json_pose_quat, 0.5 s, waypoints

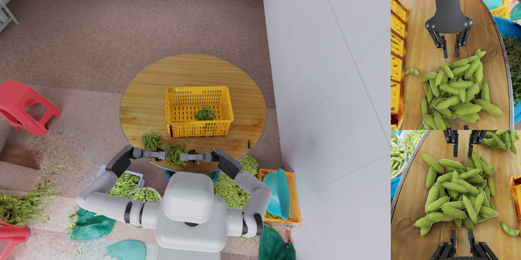R 438 68 24, 29 60 -75, 91 6 40, 18. L 430 225 26, 34 -55 -76, -91 1 -41, 18. Camera -107 -1 1309, 51 2 -86, 9 -100 2
{"right": {"position": [0.438, 0.068, 0.024], "rotation": [0.081, -0.591, -0.725, -0.345], "gripper": 0.018}, "left": {"position": [0.430, 0.225, 0.026], "rotation": [0.058, 0.619, -0.707, 0.338], "gripper": 0.018}}

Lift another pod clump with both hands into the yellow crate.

{"right": {"position": [0.437, 0.079, 0.022]}, "left": {"position": [0.430, 0.213, 0.024], "rotation": [0.059, 0.619, -0.706, 0.339]}}
